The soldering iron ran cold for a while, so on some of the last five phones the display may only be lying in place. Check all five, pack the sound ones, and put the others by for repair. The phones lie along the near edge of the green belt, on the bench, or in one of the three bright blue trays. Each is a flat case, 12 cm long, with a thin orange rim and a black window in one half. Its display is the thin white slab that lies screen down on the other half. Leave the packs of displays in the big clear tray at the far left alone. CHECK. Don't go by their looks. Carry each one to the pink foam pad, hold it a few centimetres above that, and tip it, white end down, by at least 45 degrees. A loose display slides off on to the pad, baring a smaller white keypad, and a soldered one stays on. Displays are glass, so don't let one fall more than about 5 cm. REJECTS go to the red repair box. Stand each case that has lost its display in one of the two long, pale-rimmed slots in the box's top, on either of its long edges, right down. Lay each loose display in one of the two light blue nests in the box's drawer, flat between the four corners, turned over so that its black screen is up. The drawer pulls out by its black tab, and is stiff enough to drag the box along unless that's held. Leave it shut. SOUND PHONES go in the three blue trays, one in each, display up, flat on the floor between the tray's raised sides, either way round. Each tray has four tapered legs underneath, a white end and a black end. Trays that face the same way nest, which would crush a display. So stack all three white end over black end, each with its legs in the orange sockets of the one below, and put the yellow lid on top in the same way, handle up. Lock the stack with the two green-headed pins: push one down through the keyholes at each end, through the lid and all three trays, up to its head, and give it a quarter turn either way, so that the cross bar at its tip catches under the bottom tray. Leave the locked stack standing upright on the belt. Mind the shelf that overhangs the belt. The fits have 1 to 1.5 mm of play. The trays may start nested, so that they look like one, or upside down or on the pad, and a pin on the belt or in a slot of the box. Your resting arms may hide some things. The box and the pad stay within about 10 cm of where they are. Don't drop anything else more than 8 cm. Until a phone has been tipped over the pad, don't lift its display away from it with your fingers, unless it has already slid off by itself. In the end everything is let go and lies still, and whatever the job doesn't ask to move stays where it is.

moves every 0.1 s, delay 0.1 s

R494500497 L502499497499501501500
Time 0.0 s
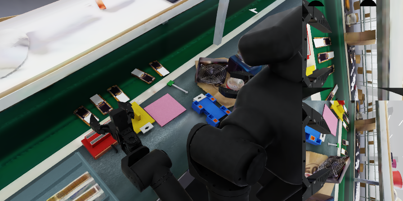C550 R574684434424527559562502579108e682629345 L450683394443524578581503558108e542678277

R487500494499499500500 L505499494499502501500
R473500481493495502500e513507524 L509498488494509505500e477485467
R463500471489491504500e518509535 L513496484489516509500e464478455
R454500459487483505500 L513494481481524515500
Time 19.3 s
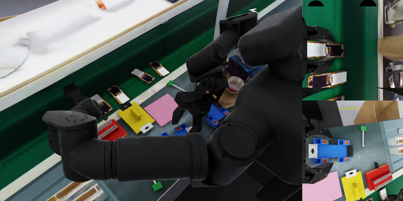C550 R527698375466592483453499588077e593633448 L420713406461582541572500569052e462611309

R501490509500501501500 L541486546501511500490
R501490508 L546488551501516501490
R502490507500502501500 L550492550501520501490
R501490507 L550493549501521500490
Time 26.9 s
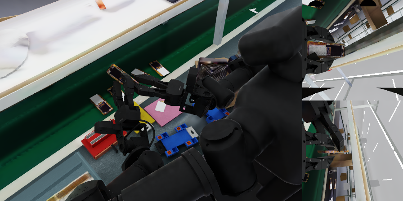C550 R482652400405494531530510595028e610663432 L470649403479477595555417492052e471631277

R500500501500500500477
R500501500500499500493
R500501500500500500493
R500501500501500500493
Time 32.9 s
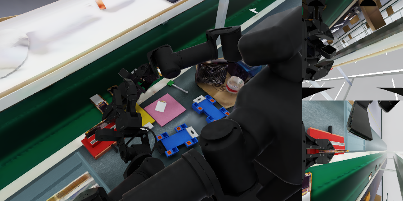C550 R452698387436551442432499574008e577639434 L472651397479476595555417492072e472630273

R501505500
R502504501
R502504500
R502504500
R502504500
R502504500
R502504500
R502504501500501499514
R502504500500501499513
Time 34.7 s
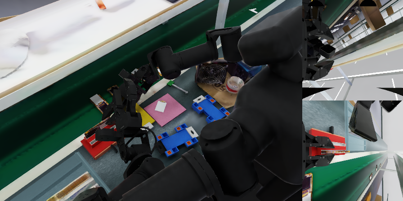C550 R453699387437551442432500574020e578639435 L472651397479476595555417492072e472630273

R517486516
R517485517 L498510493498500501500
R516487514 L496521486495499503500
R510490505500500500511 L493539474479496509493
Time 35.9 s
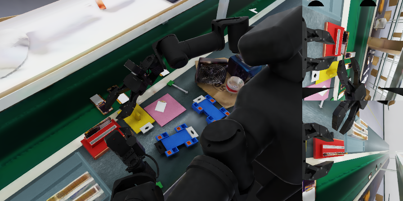C550 R459689389437554444433499574070e583634442 L465693365455558568574482565040e486612249

R499507495 L499520493489499506500
R501509498 L498513496496500503500
R501507498 L500509497
R501504499 L500504499
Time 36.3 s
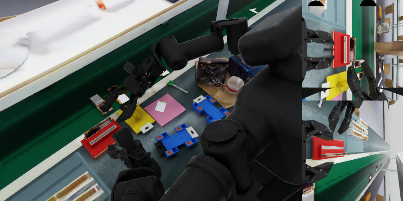C550 R458691387438554444433500574075e582635441 L464701361448564557573499568037e483614252

R500502500
R500502500
R501502499
R501502499
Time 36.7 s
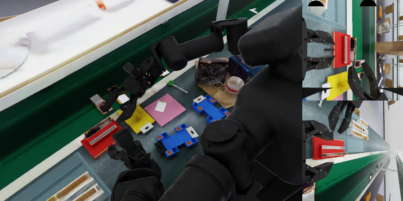C550 R458691387437554444433499574075e582635441 L464702361448564557573499568037e483614252

R501502499
hold
hold
hold
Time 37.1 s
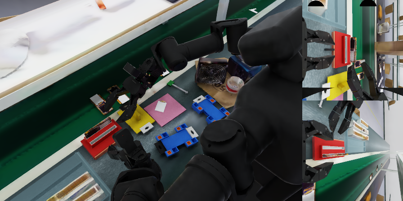C550 R458691387438554444433500574075e582635441 L464702361448564557573499568037e483614252

hold
R499502499 L499501501
R498505498 L498503501
R495511496 L496508502
R493516494500499500500 L495512503
R492521492 L495515504
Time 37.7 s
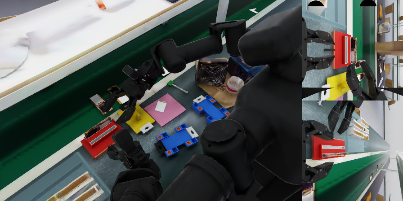C550 R457694386438554444433499574075e580637439 L463704361448564557573499568037e482615254

R491524491 L494516504
R492523491 L495514503
R493521492 L496511503
R496514495 L498507502
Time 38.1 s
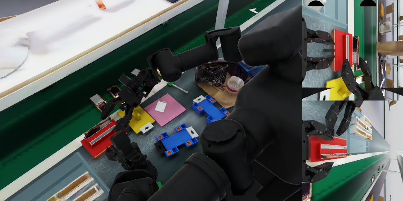C550 R453703383438554443432499573075e576640434 L460709363448564557573500568037e479618257

R498509497 L499505501
R499504499500500499466 L500503500500499499464
R499502500500499499466 L501501500500499499464
R500500500500500500473 L501500500500500500474
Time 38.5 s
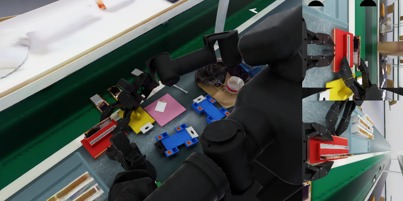C550 R452706382438555443432500573061e575642431 L460711364448564556573499568018e478619259

R500500501501500500488 L500500500500500500493
R500499501500500500488 L500500500500500500492
R500499501500500500488 L500500500500500500492
hold
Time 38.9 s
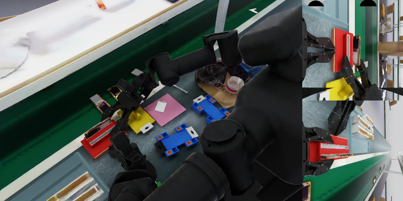C550 R452706382439555443432500573054e575641431 L460711364448564556573499568009e478619259

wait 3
L502500498
L504500496
L509500490
L513500486
L516500482
L518500480
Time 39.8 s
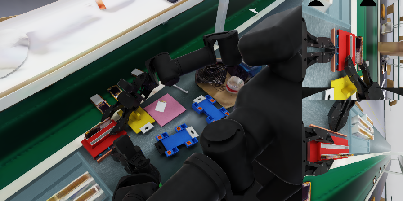C550 R453706381439555443432500573054e575641431 L464711360448564556573499568009e480619257

L519501479
L519501479
L517501481
L516501482
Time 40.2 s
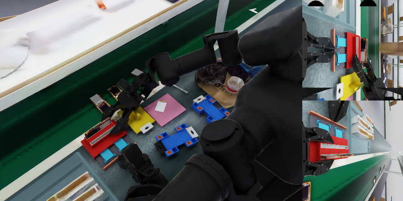C550 R453706381439555443432500573054e575641431 L471711352448564557573499568009e482617253

L511501487
L507501491
L503500496
L502500497
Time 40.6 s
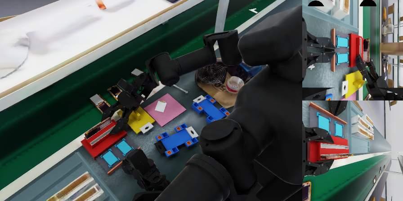C550 R453706382439555443432500573054e575641431 L475711348448564557573499568009e484616251

hold
hold
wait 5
R499500500500500500522 L500501500500500500527
R500500500500500500522 L500501500500500500527
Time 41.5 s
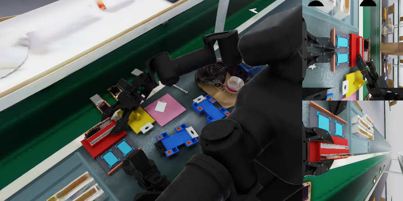C550 R453706382439555443432500573055e575641431 L475711348448564557573499568011e484616251

R500501499500500500519 L499500500500500500523
R501501497500500500508 L499499502500500500510
R501501498 L499499502
R501502498 L499499502
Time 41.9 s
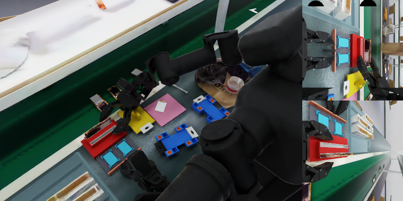C550 R452705382438555444432499573074e575641431 L475711347448565556573500568035e484616251

R501502499 L499499501
hold
R503498501 L502497499
R505496504 L504494496
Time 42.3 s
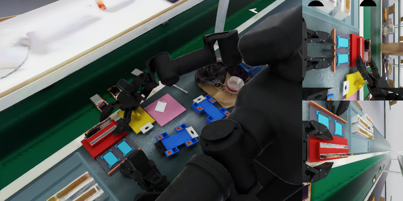C550 R452706382438555443432499573074e575641431 L475711347448564556573499568035e485615251

R511490512 L510488489
R516484517 L515484483
R520478523 L520481478
R523475524 L522478476
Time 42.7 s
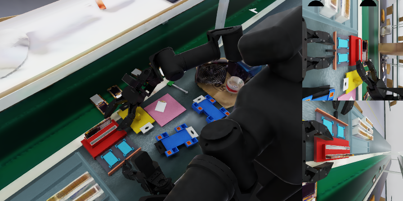C550 R458702386439555443432500573074e581639437 L479705343447563557573500568035e489610246

R535476529500510492500 L515487484
R546479532499521484500 L506498493
R552482529501526478500e531490519 L502501499
R553489528502528473500e514498507 L502501499
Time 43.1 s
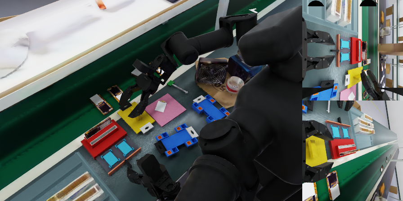C550 R474696399439566457450510586074e592634448 L483700339448564556573499568035e495604242

R551495523502526472496 L502501499
R543501523502523474500 L501501499
R525502514501514484500 L501501499
R523508514503514482500
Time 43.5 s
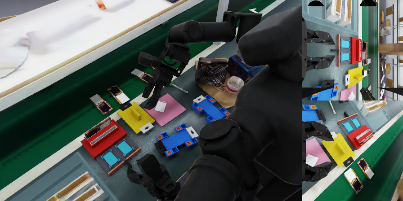C550 R494695409457588479489518598072e593633449 L483700339448564556573499568035e495604242

R518507511504511485500
R525512514505514480500
R530516517507519475500
R529522518509519473500
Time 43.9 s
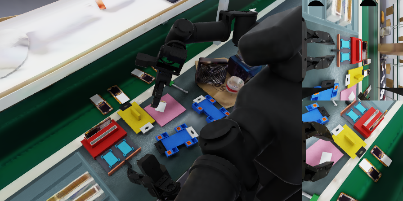C550 R504699414479597492514511598071e587630447 L483700339448564556573499568035e495604242

R518520511506511483500
R510517507503505492500
R504508504501502497500e498493501
R502503500e499492502
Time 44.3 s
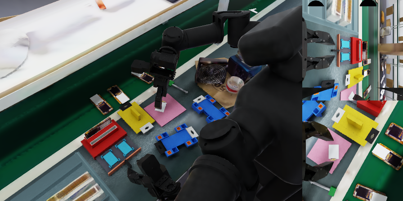C550 R511706418499600500529500596071e581629444 L483700339448564556573499568035e495604242

R499498502
hold
hold
hold
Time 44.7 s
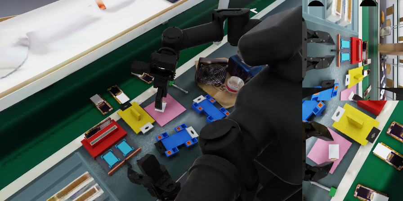C550 R511706418500600501529499596071e581627444 L483700339448564556573499568035e495604242

R500502500
R500504500
R500510501
R500514501e499498500
R501516500e498499499
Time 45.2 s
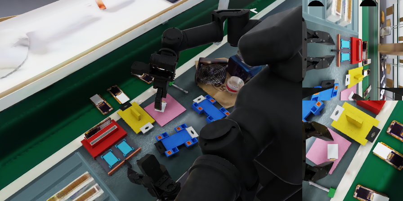C550 R511709418500600500529500596071e581627444 L483700339448564556573499568035e495604242

R500515503
R500511501
R501508499
R500504500500500500473
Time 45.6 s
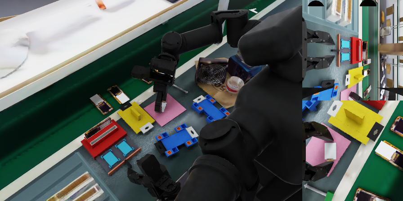C550 R511714419500600501529499596071e580628444 L483700339448564556573499568035e495604242

R500502500501500500473
R500501499500500500479
R500501500501500500488
R501500500501501500488
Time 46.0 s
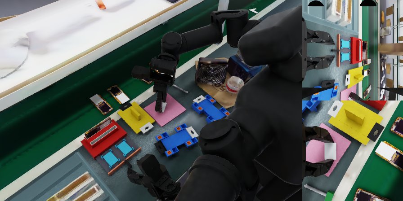C550 R511713419500600501529500596057e580628444 L483700339448564556573499568035e495604242

R501500500500500500488
hold
hold
hold
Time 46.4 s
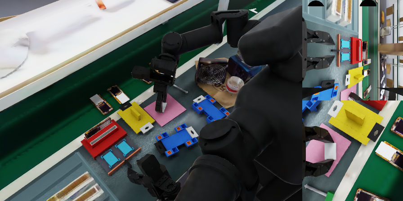C550 R511713418500600501529499596057e580628444 L483700339448564556573499568035e495604242

hold
R500499500500500500506
R500498500
R500495500
R499492500
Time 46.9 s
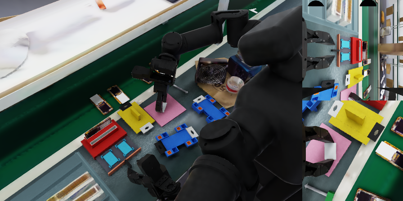C550 R511713419500600501529499596057e581628444 L483700339448564556573499568035e495604242

R498477491496498505500 L509488514508510506500
R497465482491497509500 L518476529515521512500
R495462474481493517500 L518477528519527516508
R494466469474490523500 L514478524521530519508
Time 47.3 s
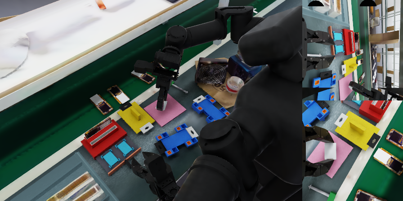C550 R511704413491599490524512596057e587627448 L489693347455548575585500552036e494606243

R498469470472490525500 L512481521520531521513
R498470465471489526500 L512479523520531522510
R499472465471489525500 L512479524520529523513
R500473467472490523500 L511479525519528523509
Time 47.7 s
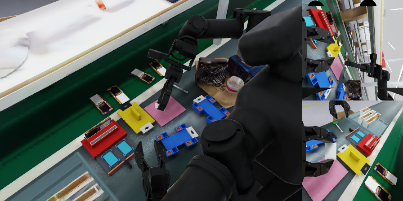C550 R508691399464577448497555584057e604634452 L496684356486513598598518512049e486615250

R500474468473490523500 L510479526518528523510
R498474468472490524500 L510478527518529524506
R499474468474491521500 L510480528515525521500
R500475468477492519500e506529480 L509482529512520518500
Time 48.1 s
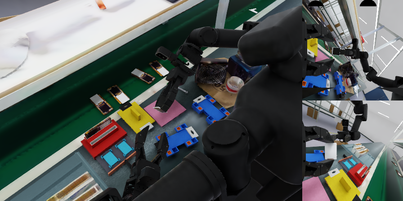C550 R508679386455535418463576553057e615644449 L503676366526491596585549481059e475622264

R498481475486495512500e500521485 L508488521506511510500
R498487482494498504500 L504491516503503504500
R498491492 L503497506
R499495497 L501497503
